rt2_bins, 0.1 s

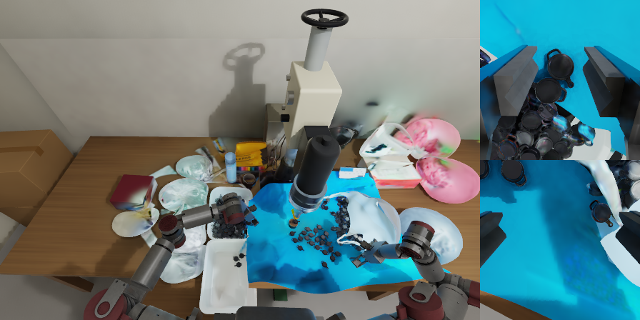R 321 -460 159, 30 3 -95, 61 -77 17, 82. L 495 18 128, 21 -31 -93, -83 -56 0, 36. Camera -53 62 1222, 66 3 -75, 3 -100 -1

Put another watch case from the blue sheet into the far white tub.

0 128 128 128 128 128 128 2 128 128 122 128 128 128 143
